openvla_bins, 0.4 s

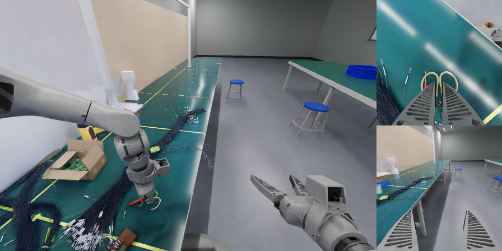R 276 173 499, -2 -18 98, 100 1 2, 119. L -161 311 644, -2 77 63, 49 56 -67, 14. Base. Camera 639, -1 -85 -52

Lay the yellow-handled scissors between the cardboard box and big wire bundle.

128 128 128 128 128 128 253 128 127 126 128 128 128 22 128 128 128
